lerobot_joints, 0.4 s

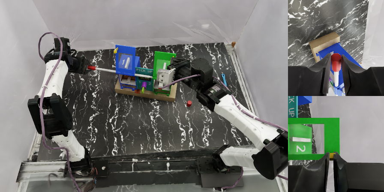R joints 32 70 59 -2 -7 -75, 363 -93 329, 76 61 -22, 33 -8 94, 9. L joints 7 102 92 -47 8 -73, 450 304 199, 55 -7 -83, 81 -19 55, 18. Camera -184 18 967, 51 1 -86, -2 -100 -3
{"right_j1.pos": 31.9, "right_j2.pos": 69.9, "right_j3.pos": 58.9, "right_j4.pos": -1.5, "right_j5.pos": -6.6, "right_j6.pos": -75.4, "right_grip.pos": 10, "left_j1.pos": 6.8, "left_j2.pos": 102.0, "left_j3.pos": 91.8, "left_j4.pos": -47.1, "left_j5.pos": 7.6, "left_j6.pos": -73.5, "left_grip.pos": 20}

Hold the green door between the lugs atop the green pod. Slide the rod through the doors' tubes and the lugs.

{"right_j1.pos": 31.9, "right_j2.pos": 69.9, "right_j3.pos": 58.9, "right_j4.pos": -1.5, "right_j5.pos": -6.6, "right_j6.pos": -75.4, "right_grip.pos": 0, "left_j1.pos": 7.2, "left_j2.pos": 102.1, "left_j3.pos": 91.8, "left_j4.pos": -47.4, "left_j5.pos": 8.4, "left_j6.pos": -73.0, "left_grip.pos": 16}
